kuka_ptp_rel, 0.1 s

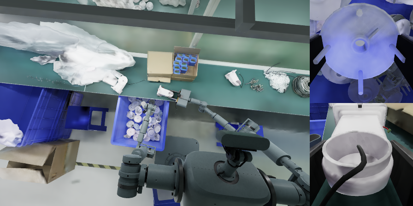R joints -13 95 26 -40 141 31 -122, 508 194 440, 23 95 -22, 97 -24 0, 56. L joints -130 -95 99 -84 6 79 -145, 366 387 190, 0 1 -100, 70 71 0, 71. Camera 220 294 1560, 17 2 -99, 11 -99 0

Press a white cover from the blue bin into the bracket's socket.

R: GRIP(16.3)
L: PTP_REL {A1 0.17, A2 -0.05, A3 0.05, A4 -1.15, A5 0.05, A6 1.02, A7 0.07}
L: GRIP(60.4)
